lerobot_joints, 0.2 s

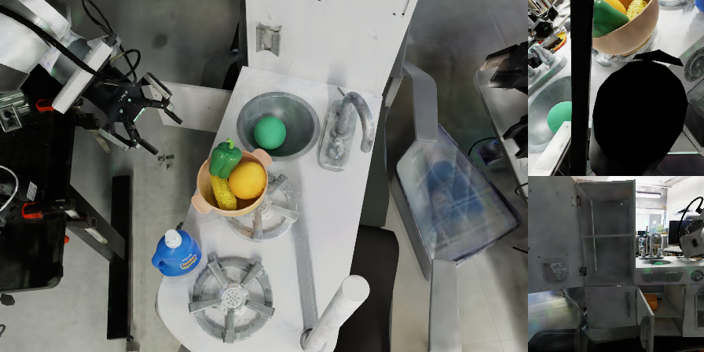R joints 46 25 -42 -136 -125 146 18, 596 -63 313, 73 -53 -43, -69 -56 -46, 66. Camera 739 -531 1038, 4 46 -89, 100 -7 0
{"j1.pos": 46.4, "j2.pos": 24.6, "j3.pos": -42.2, "j4.pos": -135.6, "j5.pos": -124.6, "j6.pos": 145.5, "j7.pos": 17.6, "grip.pos": 78}

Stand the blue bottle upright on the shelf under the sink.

{"j1.pos": 48.2, "j2.pos": 20.7, "j3.pos": -46.5, "j4.pos": -139.2, "j5.pos": -121.8, "j6.pos": 140.9, "j7.pos": 5.6, "grip.pos": 74}
